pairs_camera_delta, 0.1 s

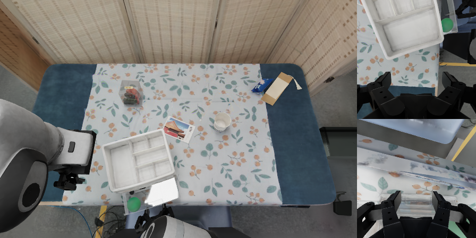R -86 339 721, -10 -13 99, -96 26 -7, 53. L -267 125 542, -1 39 92, -1 92 -39, 85. Camera 864, -1 -38 -92

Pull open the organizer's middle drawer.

R: position x=+9 y=+26 z=-11 rotation rx=+0.5 ry=+0.1 rz=+0.1 grip=+1
